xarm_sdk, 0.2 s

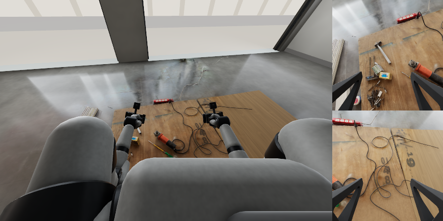R 588 -291 519, 73 -15 -66, -1 -98 20, 89. L 586 276 511, 74 13 -66, -3 -98 -22, 89. Base. Camera 60 58 1140, 69 -1 -73, 0 -100 2
right.set_servo_cartesian([588.1, -291.2, 518.7, 162.9, -46.0, 11.9])
right.set_gripper_position(845)
left.set_servo_cartesian([585.8, 275.6, 510.5, -161.7, -45.7, -15.1])
left.set_gripper_position(844)
base.move(0.0, 0.0, 0.0)

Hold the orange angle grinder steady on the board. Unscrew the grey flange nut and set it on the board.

right.set_servo_cartesian([588.2, -291.2, 518.8, 162.9, -45.9, 11.8])
right.set_gripper_position(843)
left.set_gripper_position(850)
base.move(9.6, 4.4, -0.6)
